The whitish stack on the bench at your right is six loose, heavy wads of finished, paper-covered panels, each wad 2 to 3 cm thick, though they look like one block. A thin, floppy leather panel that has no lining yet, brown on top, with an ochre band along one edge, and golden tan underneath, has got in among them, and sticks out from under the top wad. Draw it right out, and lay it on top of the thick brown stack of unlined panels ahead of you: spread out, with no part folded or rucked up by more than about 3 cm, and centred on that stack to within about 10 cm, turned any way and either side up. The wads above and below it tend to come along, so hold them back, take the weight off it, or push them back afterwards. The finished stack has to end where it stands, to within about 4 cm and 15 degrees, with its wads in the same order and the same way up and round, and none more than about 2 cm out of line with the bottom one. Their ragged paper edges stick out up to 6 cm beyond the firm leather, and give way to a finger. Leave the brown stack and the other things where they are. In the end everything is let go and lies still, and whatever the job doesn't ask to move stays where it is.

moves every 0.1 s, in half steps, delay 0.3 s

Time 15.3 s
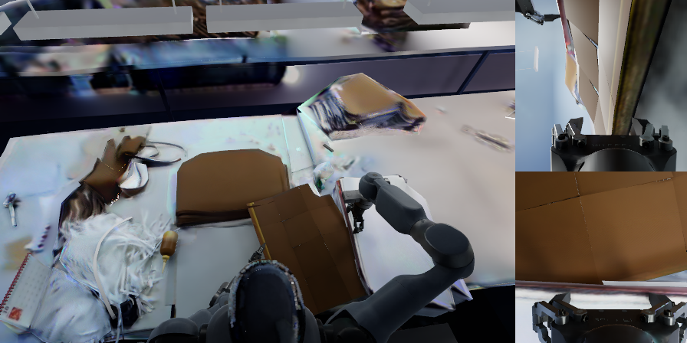C551 R608784403501600500493500600103e628673323 L512796381548514587482598494071e404771261

L513502511
L513500509
L509502510e520510495
L508502508e522510491
L506504508
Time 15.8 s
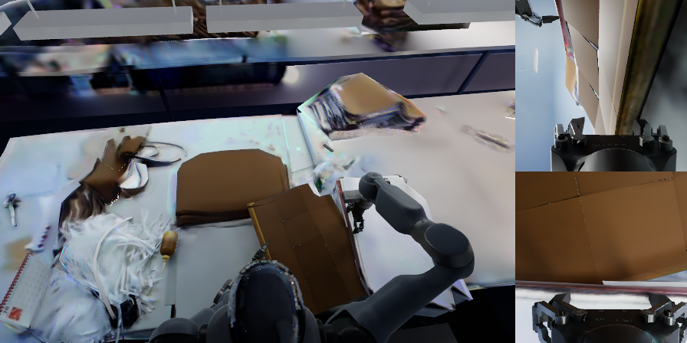C551 R608784403501600500493500600103e628673323 L515796383548514587481598494067e409774261

L506504506
L504502504500500500460
L502500502500500500460
L502500500500500500460
L502500500500500500464
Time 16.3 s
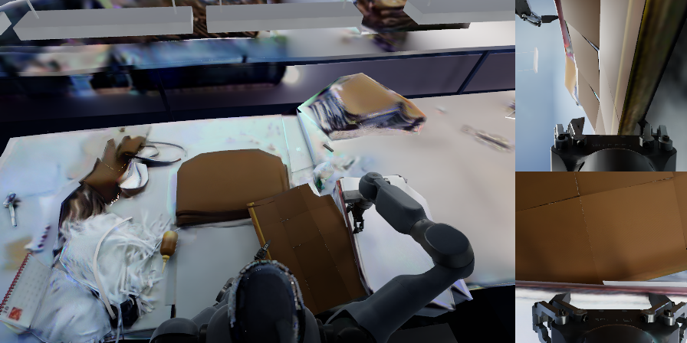C551 R608784403501600500493500600103e628673323 L517796385548514587481598494056e412776260

L502500500498500500475
L500502500498500500490
L500498500500500500492
L500498500500500500492
L500500500500500500492
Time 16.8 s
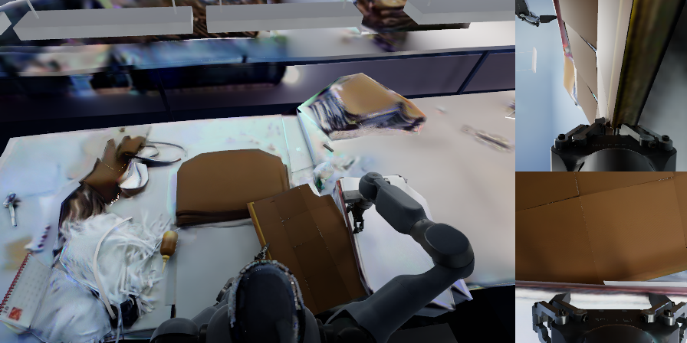C551 R608784403501600500493500600103e628673323 L517797385547515587481598493010e412776260

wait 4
L488476501498500504492
L474454499497500510492
L464434502499500512492
L460436504499500510492
L448442509501498510492
L442448507501498510492
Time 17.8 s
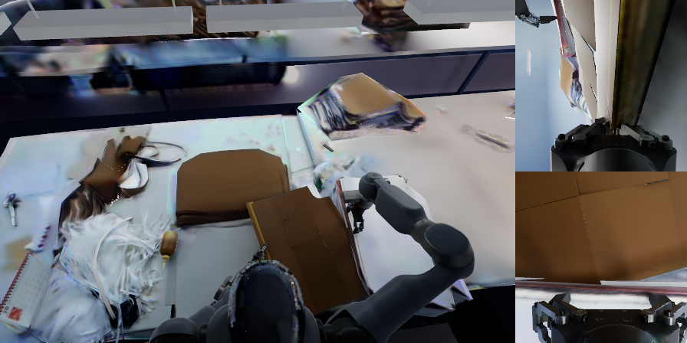C551 R608784403500600500494500600103e628673323 L514790383548520585476597491010e407773261

L440456507499498510492
L438458509498498508492e462468492
L433462514500498506492e463466488
L440470509500500504492
L445478511
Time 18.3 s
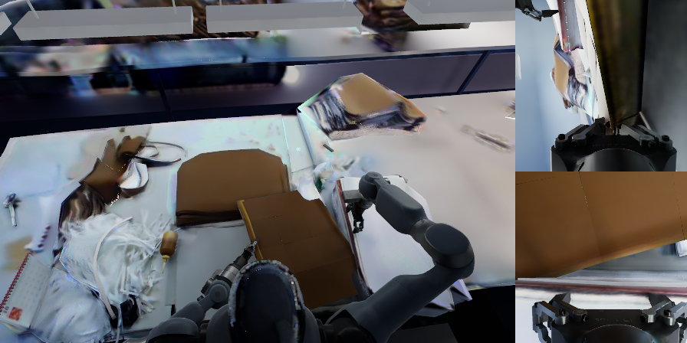C551 R608784403500600500493500600103e628673322 L500779385545526585468594489010e397765262

L455482512
L463490512
L478494507
L480498507
L480498507
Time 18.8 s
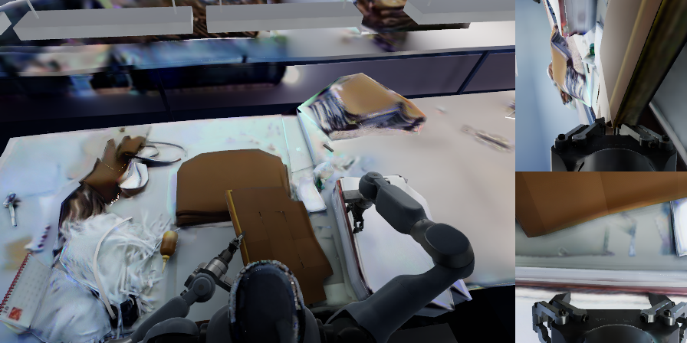C551 R608784403500600500493500600103e628673322 L488774387545527585466593489010e389757260

L478498507
L482498507
L486500505
L486500505
L488500505
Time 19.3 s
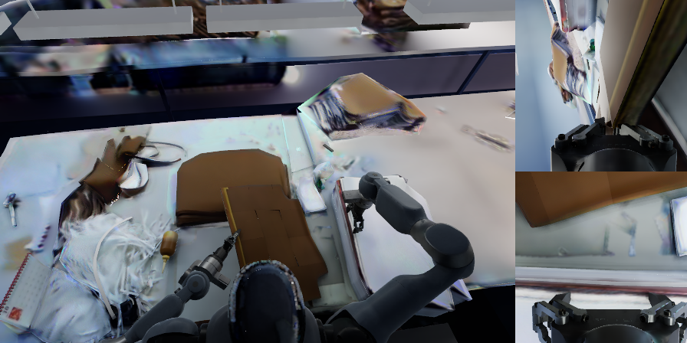C551 R608784403500600500493500600103e628673322 L484773389545527585466593489010e386754260

L486500505
L488500505
L492500502
hold
hold
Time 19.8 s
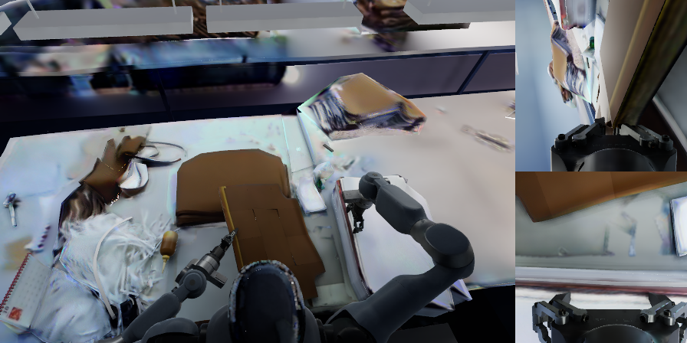C551 R608784403500600500493500600103e628673322 L481773390545527585466593489010e385752260

hold
hold
R494494498 L483500525498498504492
R486486499 L469500550
R482474499 L457496566500498506492
R478466501 L457500566500498506492
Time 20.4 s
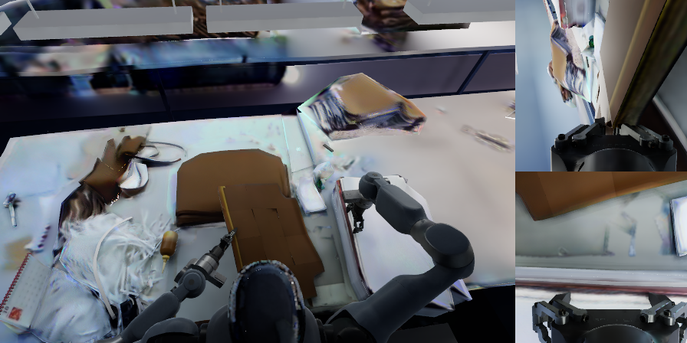C551 R608784403500600500494500600103e628673322 L480774390545527585465593488010e385752260

R478458503 L457500564500498506492
R480456505 L457500564498498504492
R480454507 L455500564498498504492
R480452505e490470497 L455500566498498506492
R482468505e488472499 L457502564498496506492
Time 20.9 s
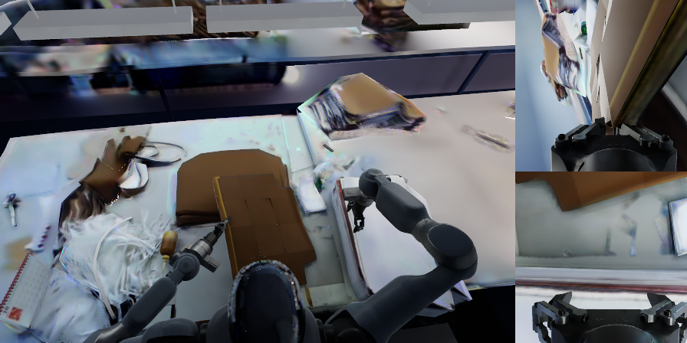C551 R607776402502600499494501600103e628670321 L471773406543531585461591487010e385753269

R488486503 L459500564498496506492
R490498501 L461504560
R488496503 L457502562498498504492
R488494503 L457504564498498506492
R488494503e490484503 L457502564498498506492
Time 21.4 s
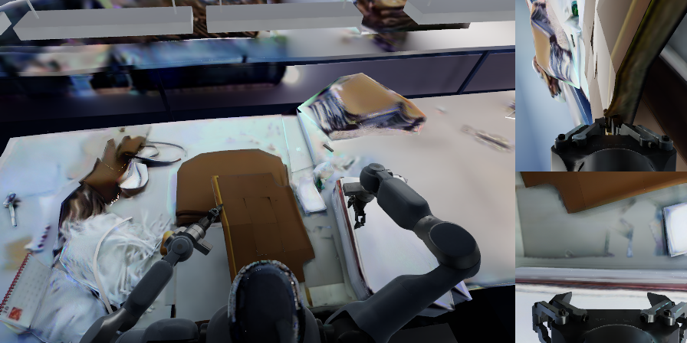C551 R606771402501600499494501600103e627666320 L461773422541533585457589485010e386754279

R490496503e488482505 L455502564498498504492
L455504562496498504492e516506543
L455504564496496506492e518506545
L455500564498496506492
L457504562
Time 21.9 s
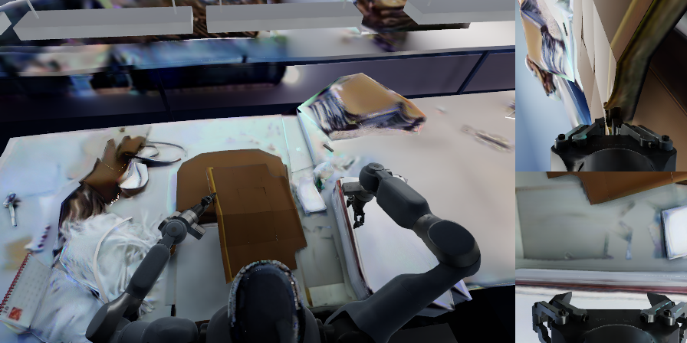C551 R605770402501600500494500600103e626665321 L451773437539537584454587484010e389755290

L457510562
Re490484505 L457518560
Re488484505 L455522560
L455530560500498496492
L455532558502496494492
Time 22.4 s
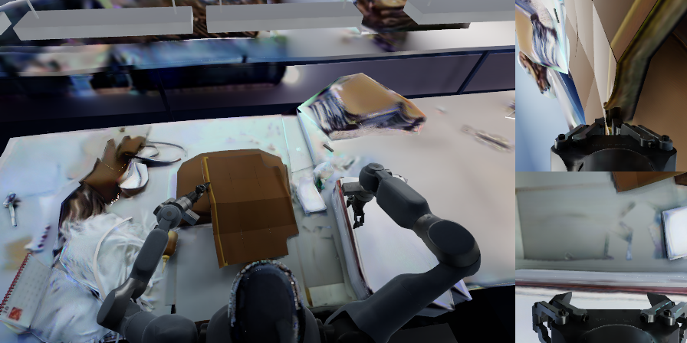C551 R604771402500600500494500600103e626664321 L442774453538538585452586483010e393755301

L455536556
L459534556500498496492
L461528554500498494492
L462530546
Re490488503 L470524536500498498492
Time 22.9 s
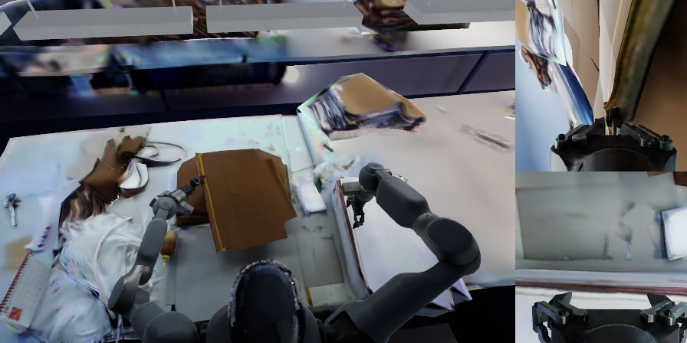C551 R605770402501600499494501600103e624662321 L433780467539534585455588485010e398753312

Re490486505 L481514519
L483514515
L489512519500500498492
L489510519
L487512515e501480520
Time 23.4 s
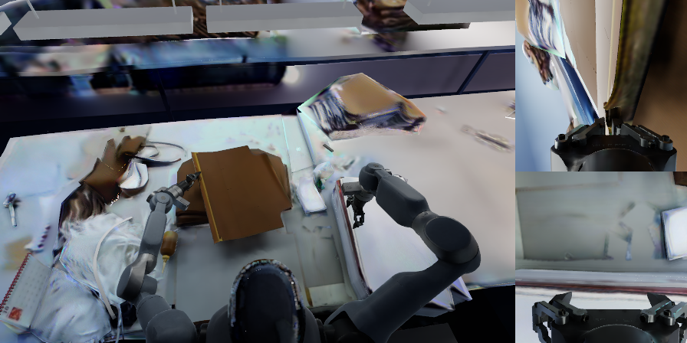C551 R604770402501600500494500600103e623661322 L427785475539533586457589485010e403751320

L489508513e497480516
L489508511
L490508509
L494508508500500498492
L495508510
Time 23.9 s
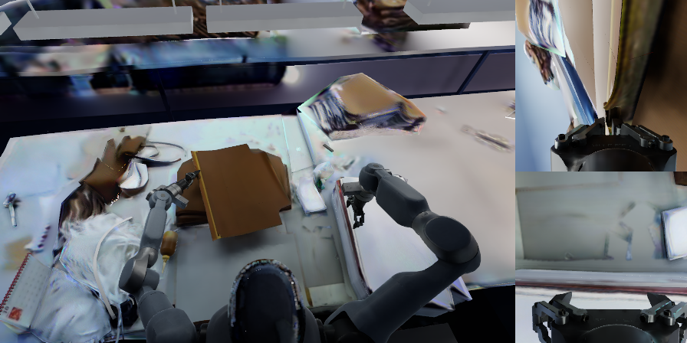C551 R604770402501600500494500600103e623661322 L425786479539533586458590485010e404748325

Re492490502 L494506506
Re492490502 L496504502
hold
hold
hold
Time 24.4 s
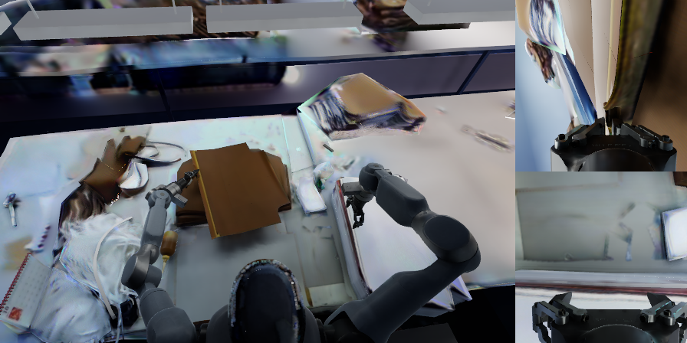C551 R604770402501600500494500600103e623660322 L424787480540532586460590485010e406746327

hold
L493502512500494502492
L487502525500490500492
L487502527500488500492
L489500515500492500492
L493500510500494500492
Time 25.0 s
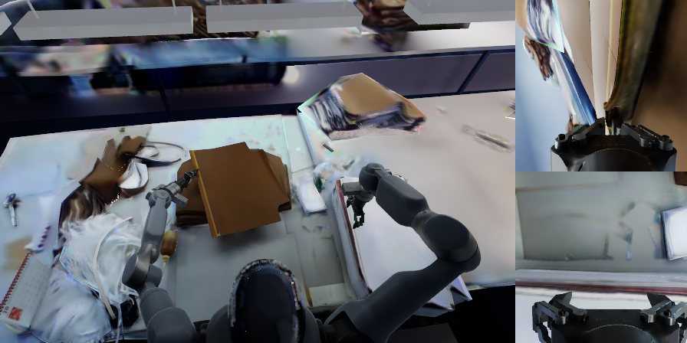C551 R605770402501600499494501600103e622660322 L423787483537532587460590484010e407746328

L491500513500494500492
L493498514500494500492
L491498513500494500492
L493500512
L493500512500494500492
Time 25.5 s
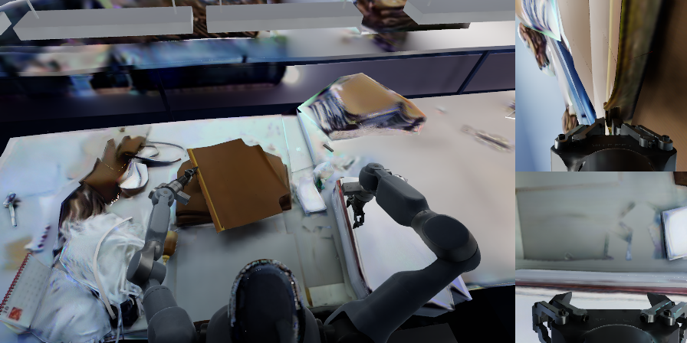C551 R604770402501600500494500600103e622660322 L421788486532532589460590482010e409746330

L493500510500494500492
L498498506
hold
hold
hold
